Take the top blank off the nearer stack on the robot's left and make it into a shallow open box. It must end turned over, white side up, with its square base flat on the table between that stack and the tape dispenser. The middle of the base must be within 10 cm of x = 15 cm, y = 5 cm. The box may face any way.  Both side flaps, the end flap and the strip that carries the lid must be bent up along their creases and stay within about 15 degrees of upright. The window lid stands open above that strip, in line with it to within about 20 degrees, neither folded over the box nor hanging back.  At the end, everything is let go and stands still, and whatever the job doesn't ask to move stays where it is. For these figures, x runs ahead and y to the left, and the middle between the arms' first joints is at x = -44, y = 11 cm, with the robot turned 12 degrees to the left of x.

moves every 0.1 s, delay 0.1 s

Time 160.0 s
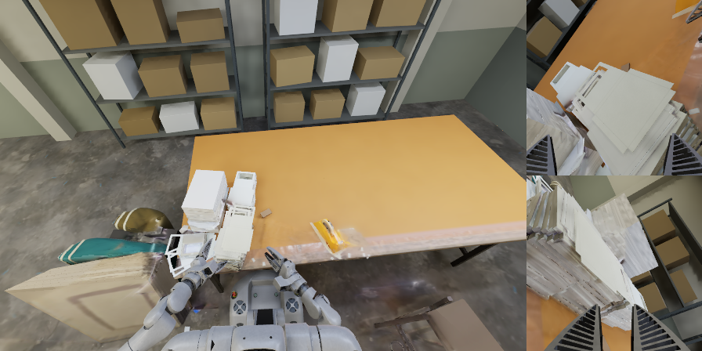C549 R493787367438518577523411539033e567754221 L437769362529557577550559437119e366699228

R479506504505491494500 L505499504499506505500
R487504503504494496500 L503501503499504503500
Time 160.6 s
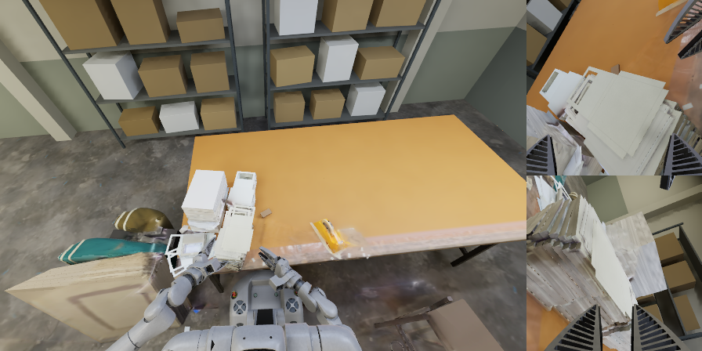C549 R485790368431517570512407534033e569758229 L439768363532560573541561432119e364698234

R493502501502497498500 L501501501
R493501501502497498500 L501499502500501502500
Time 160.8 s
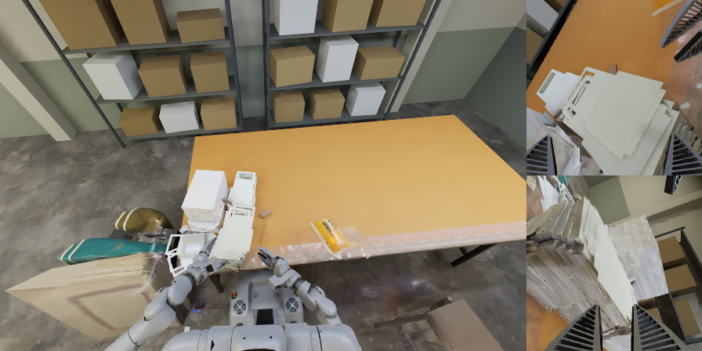C549 R483790368430517569510406534033e569758231 L439769363532561572540560431119e364698234

R494502501502498498500
R494501501502498498500 L502500501500502501500
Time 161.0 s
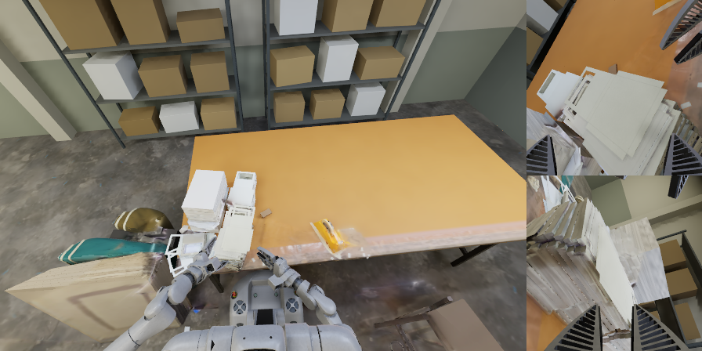C549 R482791369429518569508406533033e569759232 L439769363532561572539561431119e364698235

R494501501502498499500 L502500501500502501500
R496501500
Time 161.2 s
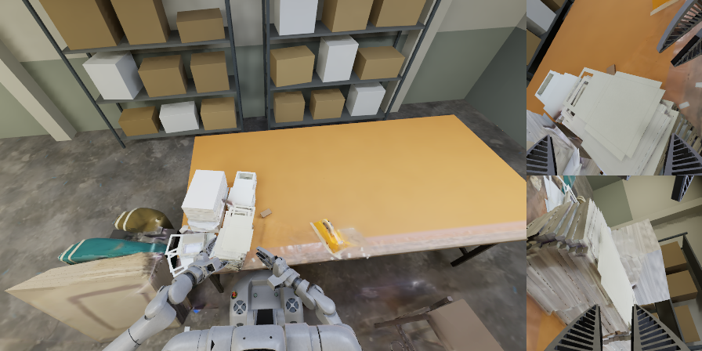C549 R481791369429517568507405532033e569759232 L440769363533562572538561430119e363698236

R498500500
L498500501
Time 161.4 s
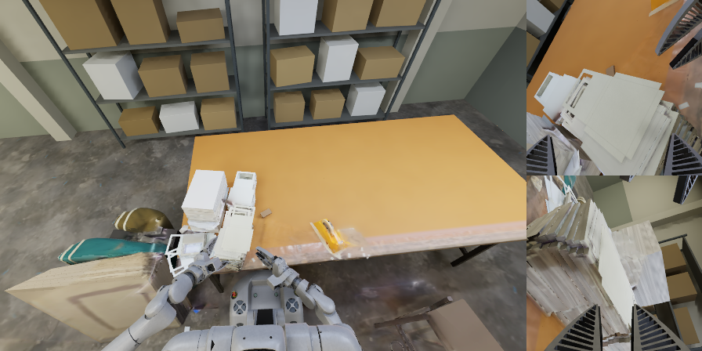C549 R481791369429517568507405531033e569759233 L440769363533562572538561430119e363698236

L498500501
hold
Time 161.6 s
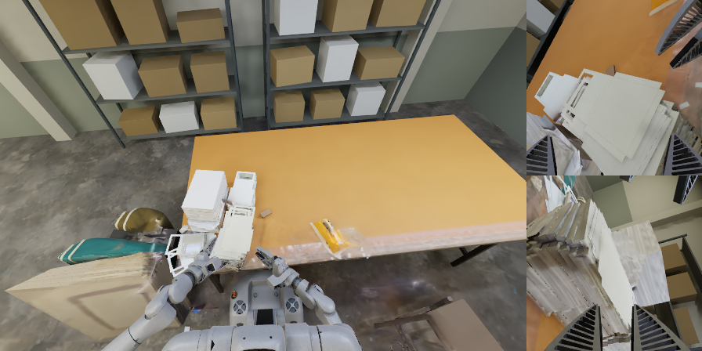C549 R481791369429517568507405531033e569759233 L440769364533562572538561430119e363698236

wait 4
R497503502505499498500
R494505505510499497500
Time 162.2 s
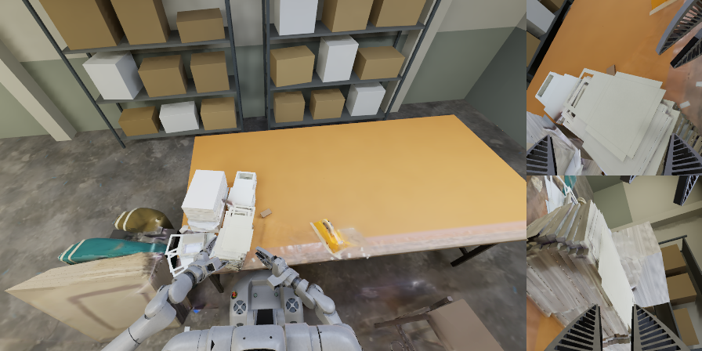C549 R480791369428516568506404529033e569760234 L440769364532562572538561431119e363698236

R491506509514499497500
R490506512516499497500
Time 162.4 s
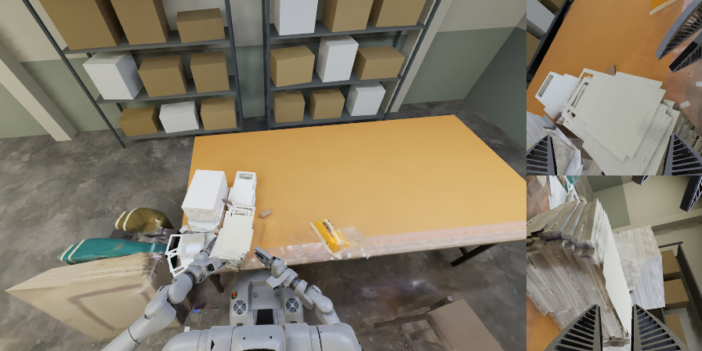C549 R478793370428511568503402519033e568761236 L440769364532562572538561431119e363698236

R487505516514499497500
R487503517510499498500
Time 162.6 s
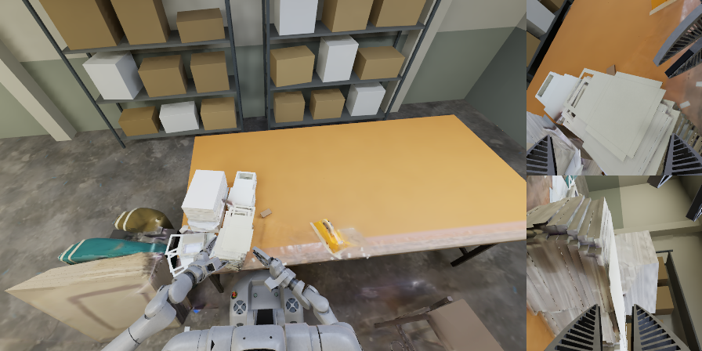C549 R475795372427506568500400509033e567763239 L440769364532562572538561431119e363698236

R490500518508500499500
R495499513505501499500
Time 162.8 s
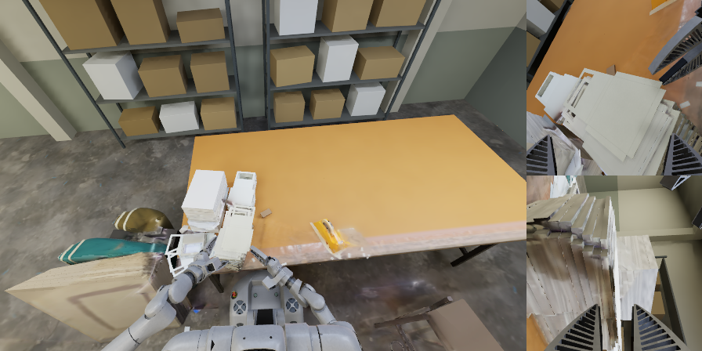C549 R473795374426503567500400503033e565764242 L440769364532562572538561431119e363698236

R496499511
R495499509
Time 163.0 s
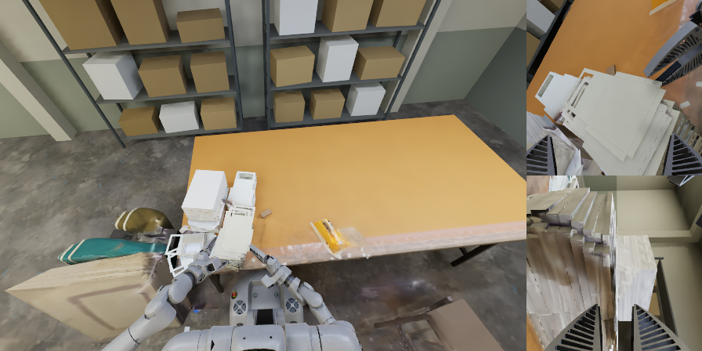C549 R472795376426502568499400502033e564765244 L440769364532562572538561431119e363698236

R495499509
R496500508501501500500
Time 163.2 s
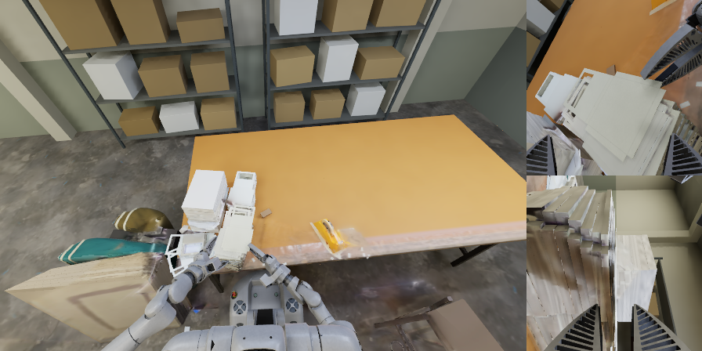C549 R470795377426501568499400501033e563765245 L440769364532562572538561431119e363698236

R497500507
R497499507
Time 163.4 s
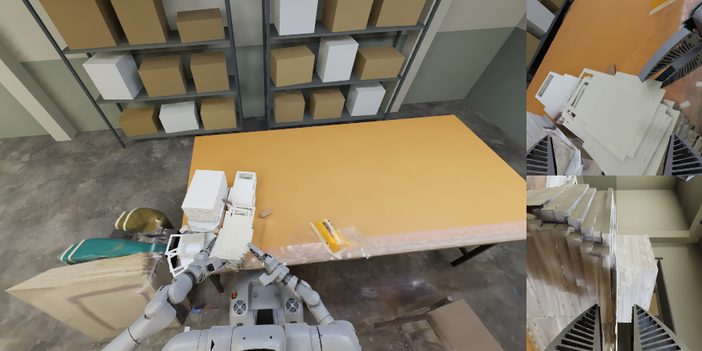C549 R469795378426501568499400501033e562766246 L440769364532562572538561431119e363698236

R497499507
R497500507
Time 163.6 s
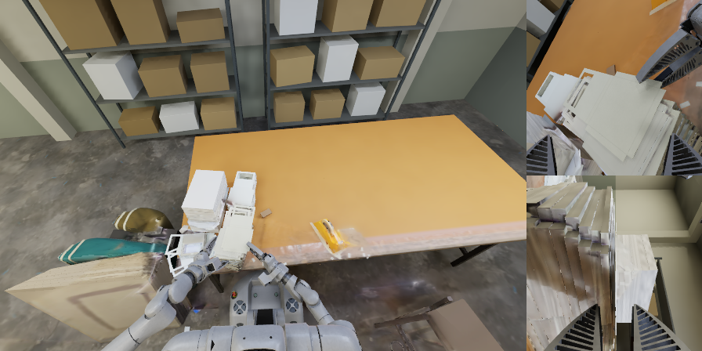C549 R469795379426501568499400501033e561766247 L440769364532562572538561431119e363698236

R498500505
R500500504
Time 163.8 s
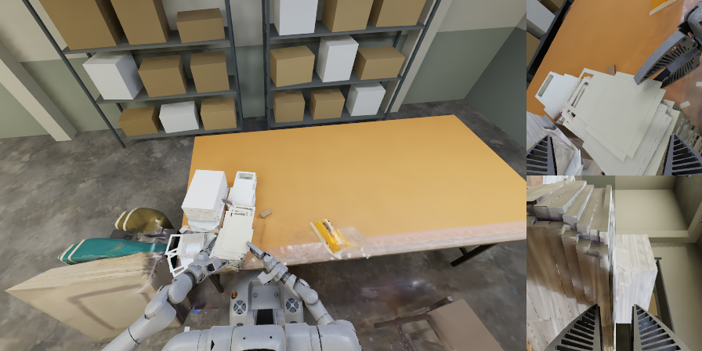C549 R468795380427501568500400500033e561766247 L440769364532562572538561431119e363698236

R501501503
R501501502
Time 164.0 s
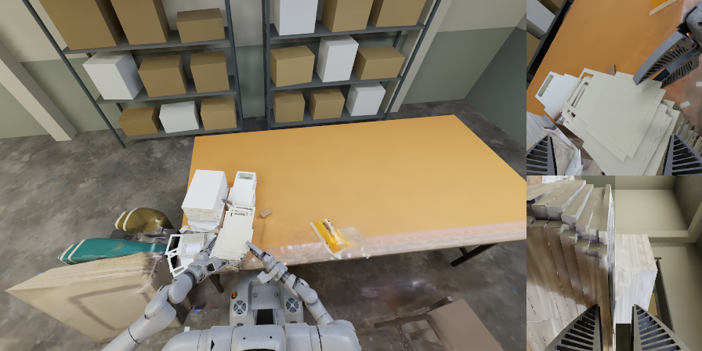C549 R468795380427501568499400500033e560766248 L440769364532562572538561431119e363698236

hold
hold
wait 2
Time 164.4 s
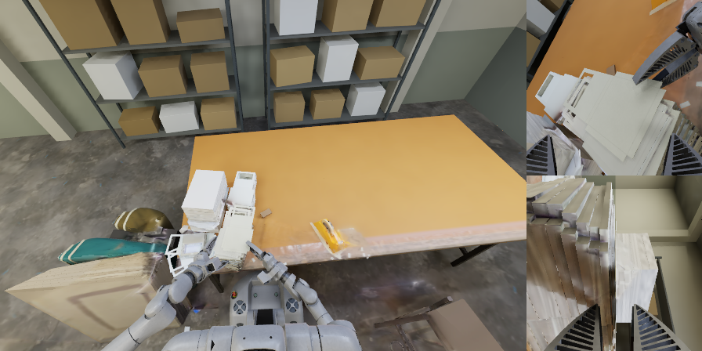C549 R468795380427501568499400501033e560766248 L440769364532562572538561431119e363698236

hold
R500500500501500500467
R500500500501500500467
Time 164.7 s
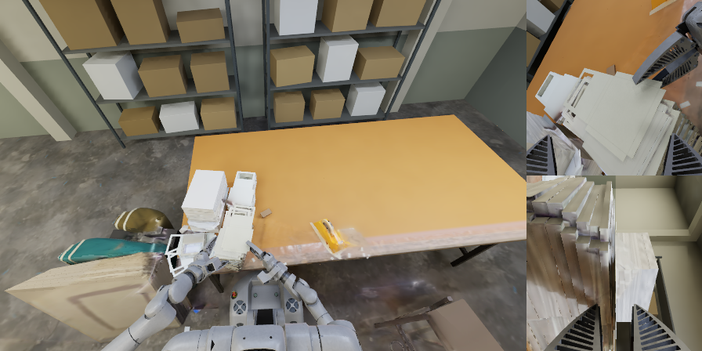C549 R468795380427501568499400500015e560766248 L440769364532562572538561431119e363698236

R500499500500500500486
hold
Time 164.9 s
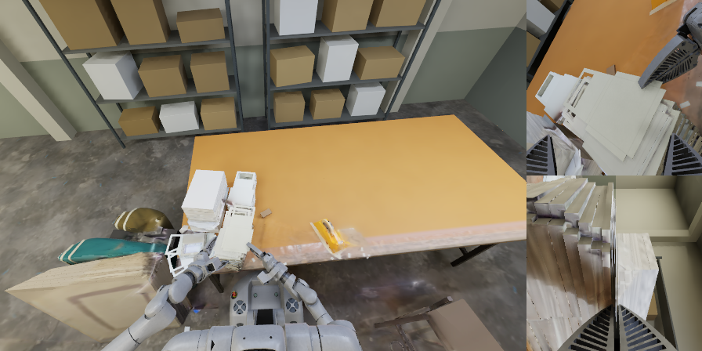C549 R468795380427501568499400500001e560766248 L440769364532562572538561431119e363698236

hold
hold
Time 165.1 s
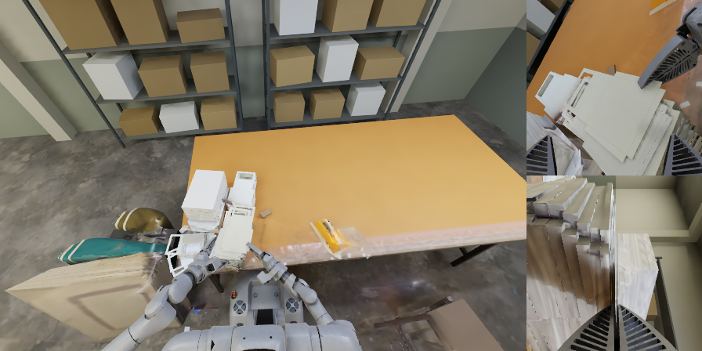C549 R468795380427501568499400500001e560766248 L440769364532562572538561431119e363698236

R504499500
R506498500
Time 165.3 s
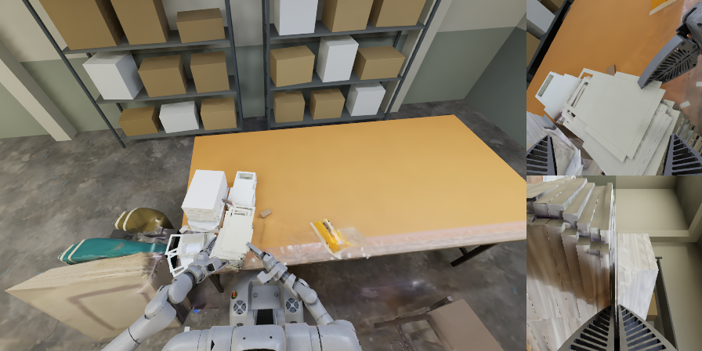C549 R468795380427501568499400500001e560766248 L440769364532562572538561431119e363698236

R505499500
R504501499500499500500
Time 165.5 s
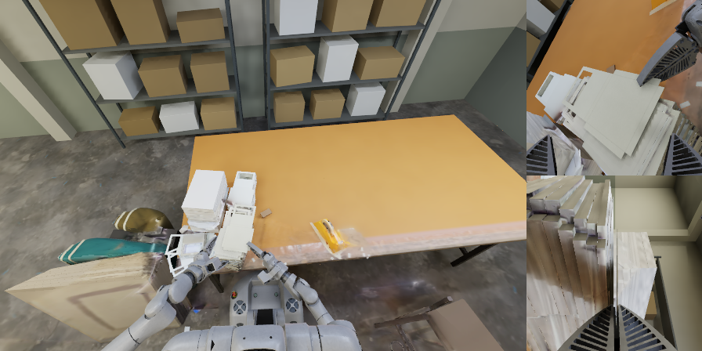C549 R469794381427501568499400500001e561766248 L440769364532562572538561431119e363698236

R506502499
R507502499500498500500
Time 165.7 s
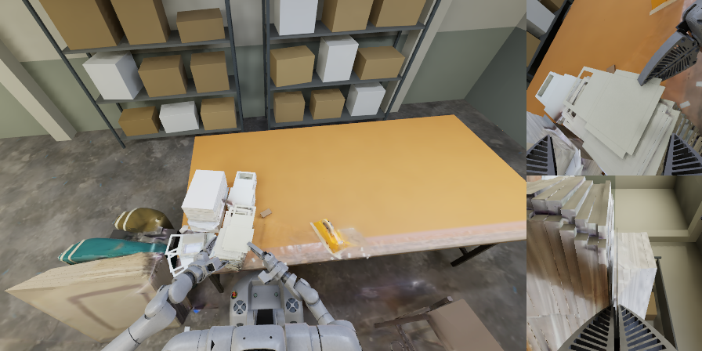C549 R470795380427501568499400500001e562766248 L440769364532562572538561431119e363698236

R507500500
R505499501
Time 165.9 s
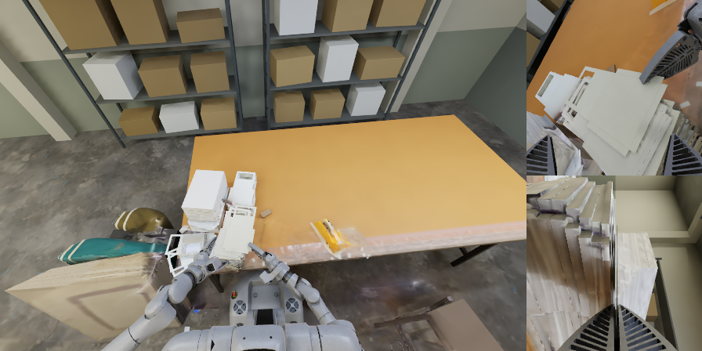C549 R471795380426501567499400500001e563766248 L440769364532562572538561431119e363698236

R502499501
hold
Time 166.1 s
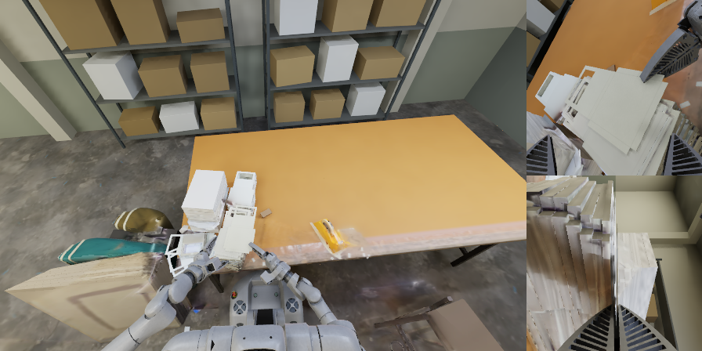C549 R471795380426501567499400500001e563766249 L440769364532562572538561431119e363698236

hold
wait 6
R500500500500499500530
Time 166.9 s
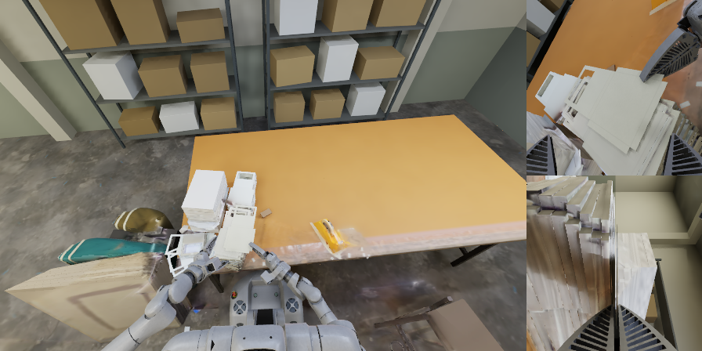C549 R471795380426501567499400500001e563766249 L440769364532562572538561431119e363698236

R500500500500499500530
R500500500500500500521
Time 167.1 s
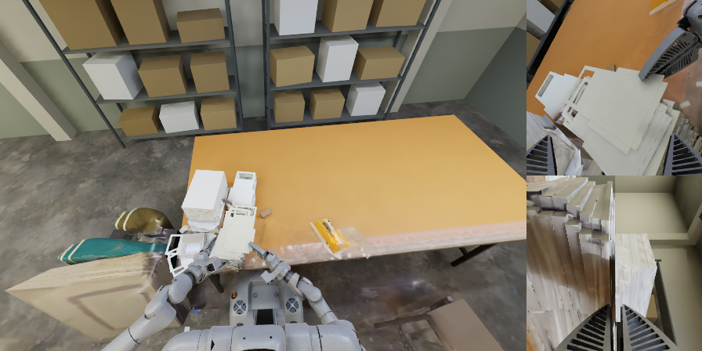C549 R471795380425501566499400500027e563766249 L440769364532562572538561431119e363698236

hold
hold
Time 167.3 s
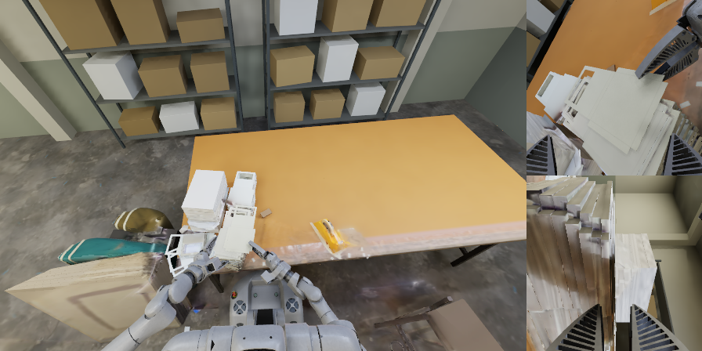C549 R471795380425501566499400500029e563766249 L440769364532562572538561431119e363698236

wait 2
R499500500500502500500
R498500500500504500500
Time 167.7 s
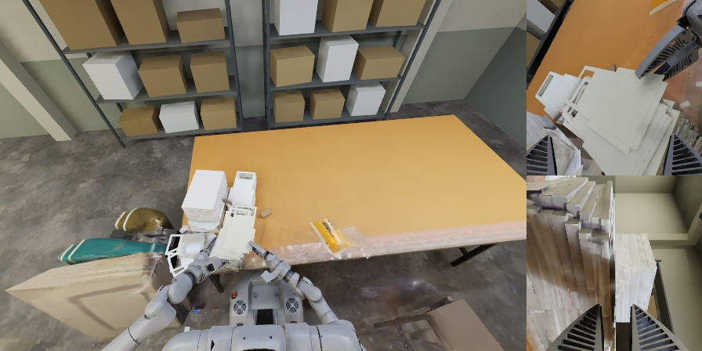C549 R471794381426500567500400500029e563766249 L440769364532562572538561431119e363698236

R495501500500505500500
R493502499500505500500
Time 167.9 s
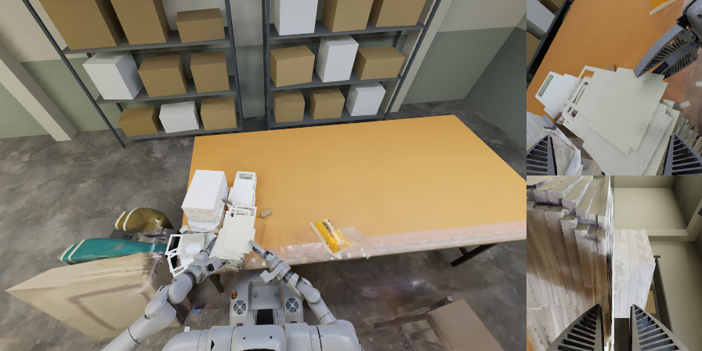C549 R471794381428500570500400499029e561766247 L440769364532562572538561431119e363698236

R494502499500504500500
R496502498
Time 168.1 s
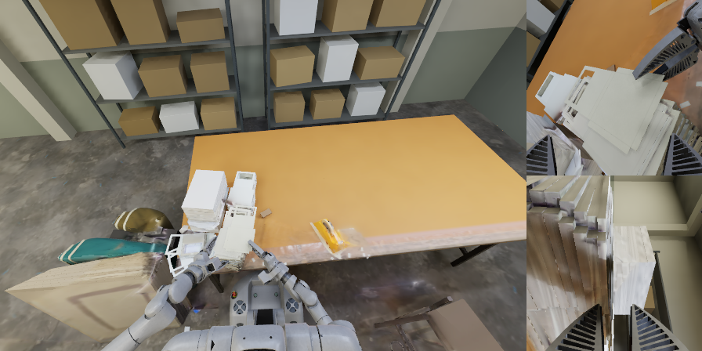C549 R470794381430499572500400499029e559766245 L440769364532562572538561431119e363698236

R497501498
R498502498
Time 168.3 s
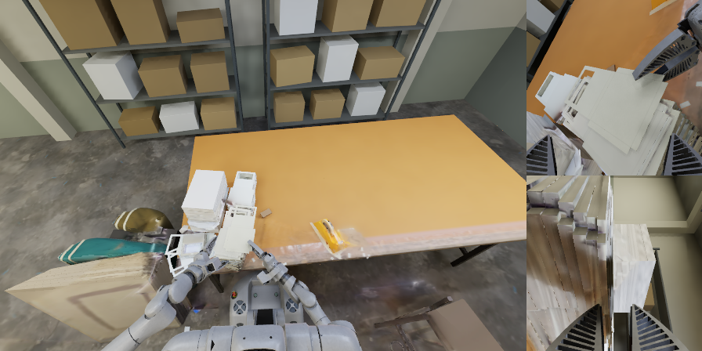C549 R470794381431499572500400499029e559766245 L440769364532562572538561431119e363698236

R498502499
R498502499
R498502499
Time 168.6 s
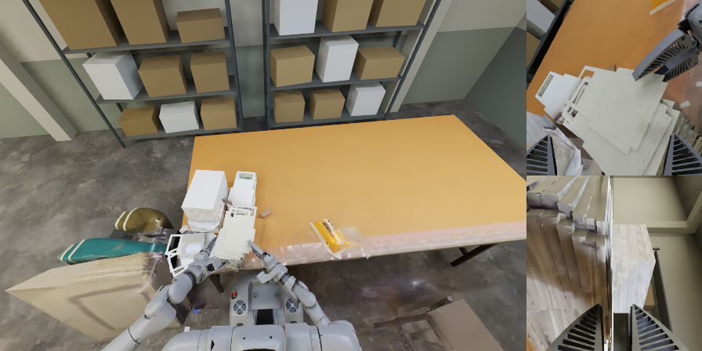C549 R470794381431500572500400499029e559766245 L440769364532562572538561431119e363698236

hold
hold
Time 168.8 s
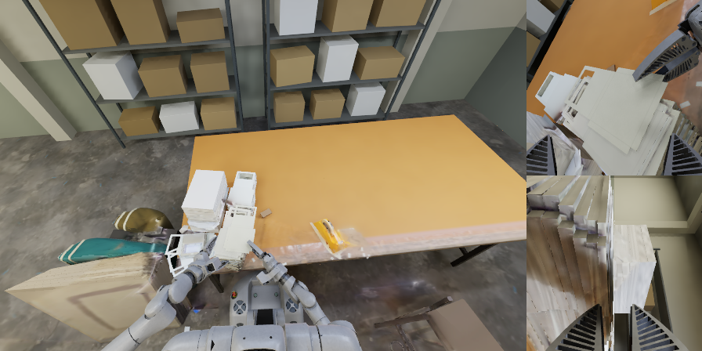C549 R470794381431500572500400499029e559766245 L440769364532562572538561431119e363698236

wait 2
R500500500500500500471 L505497503503504500460
R500500500500500500471 L509495507505507500460
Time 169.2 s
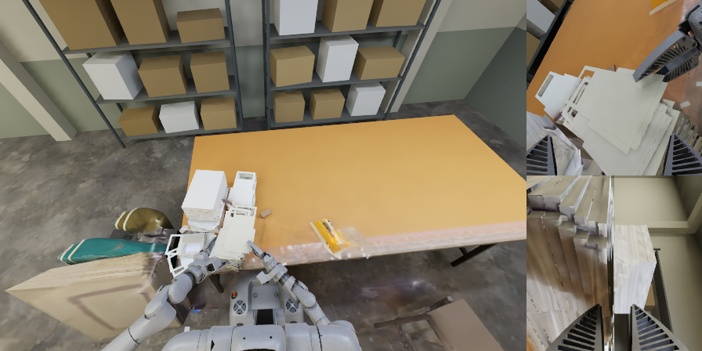C549 R469794381431500572500400499012e558766245 L440768364533560572536563431100e363697236

R500500500500500500489 L515494510507510500460
L519494512509512501460
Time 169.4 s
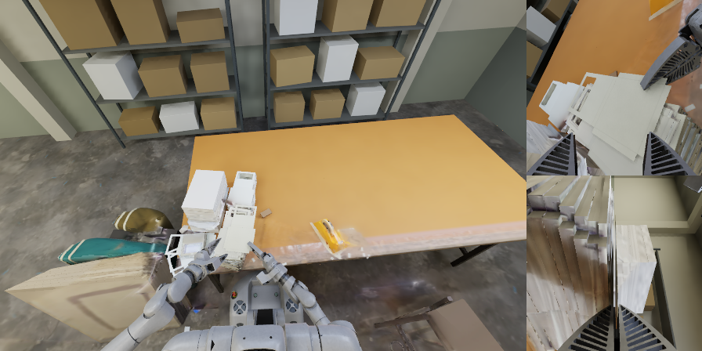C549 R469794381431500572500400499002e558766245 L442766367538557573531566432066e363697236

R505494499 L521493514511514500460
R509487499500499499500 L521492515511514500460e498506512
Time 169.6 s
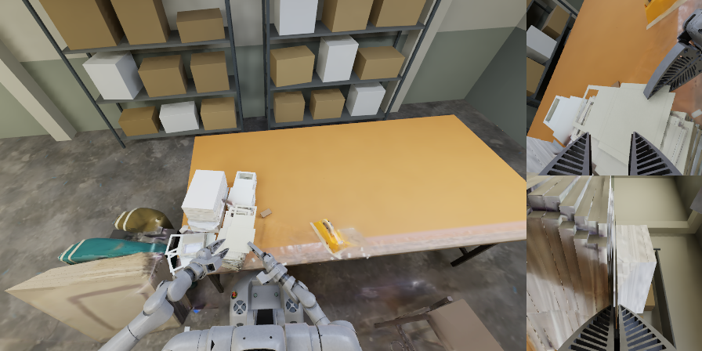C549 R469794381431500572499400499002e559766244 L446765370544552573525571434026e363697238

R519478500501496495499 L518493513509512500475e498506514
R524474499501494492499 L516490513509510500494
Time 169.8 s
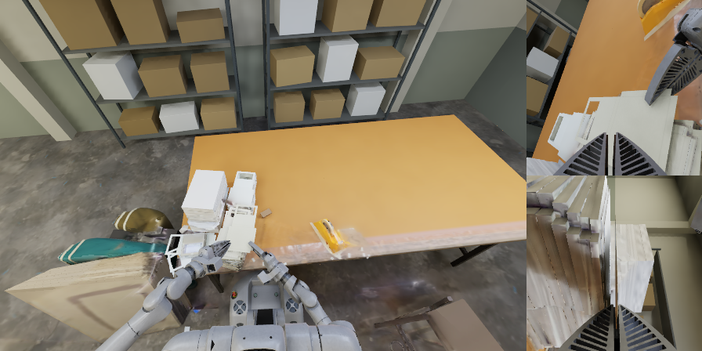C549 R473790381430502571497400499002e563765244 L450765372550548572519575437000e362698241

R526473498502493491499 L515492512508509500500
R525475497502492489499 L516493512508510500500
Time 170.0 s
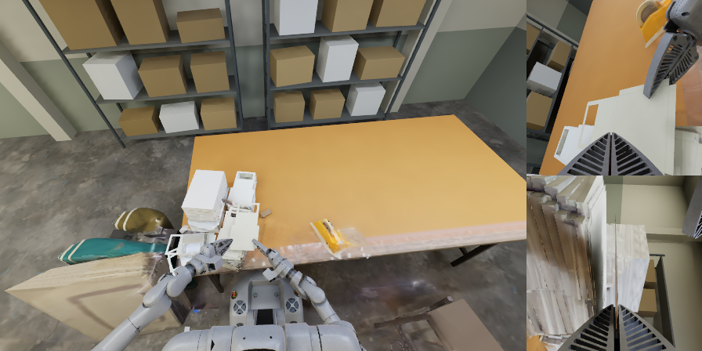C549 R479785381427505568491400498002e570763246 L452763374555544571515578440000e362698244

R526476499502491488499 L517492514509511501500
R522479499502491489499 L515493512508509501500
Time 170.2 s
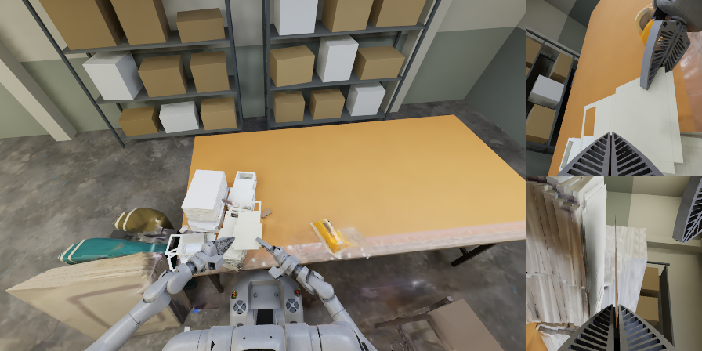C549 R484781381424511564483402497002e577761248 L455763377559541570510582443000e362697249

R523478500502491488499 L517493513508510500500e500503524
R526476501502490487499 L519493514509511500500e501502530
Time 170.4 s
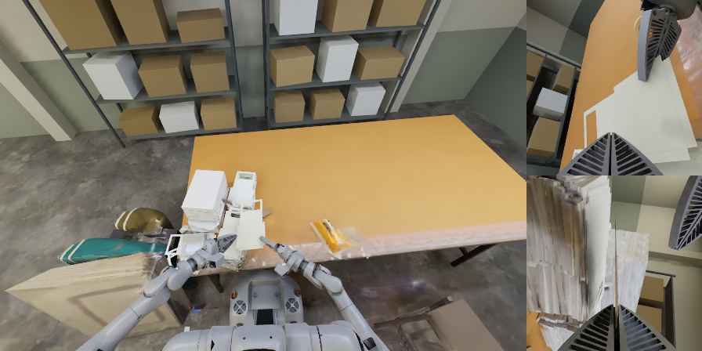C549 R489778382422517560476403495002e584758252 L458764378564538567507584446000e362697254

R521480501503492489499 L513486517510509500500
R521481501503492489499 L515489516510509501500
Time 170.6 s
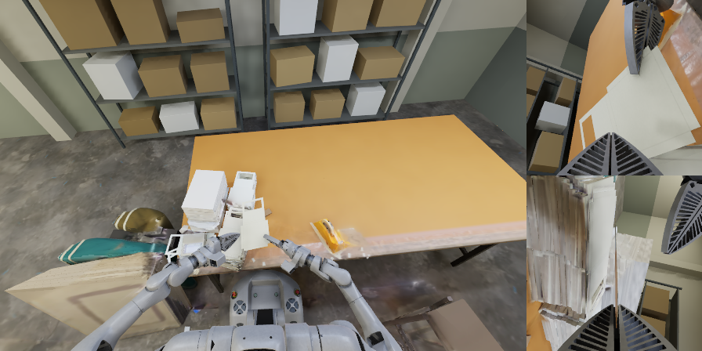C549 R494774382420522556468406492002e590755257 L461761382568534565504587451000e362697260

R525478501502490487499 L519494516510511501500
R521481503502492489499 L516494512507509501500e504498530
